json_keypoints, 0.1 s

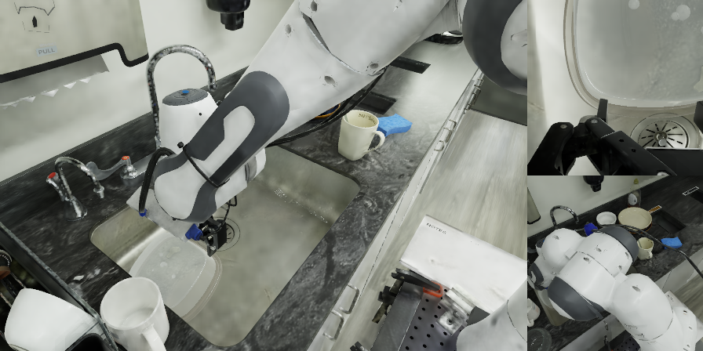R 575 152 -37, 1 3 -100, 100 3 1, 79. Camera 205 449 542, 44 -63 -64, -80 -60 5
{"arm": {"points": [574.6, 148.7, 82.8, 525.5, 150.2, -37.4, 624.8, 153.3, -36.8]}}

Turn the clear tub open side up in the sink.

{"arm": {"points": [565.6, 182.1, 106.2, 515.6, 172.9, -13.4, 615.1, 175.1, -13.7]}}
